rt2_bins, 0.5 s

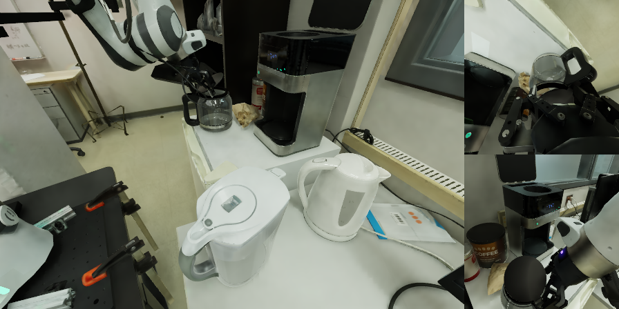R 571 288 159, 42 15 -89, -42 91 -5, 88. Camera 294 -375 414, 41 68 -61, 85 -53 -2

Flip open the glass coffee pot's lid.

0 125 130 150 129 130 152 0
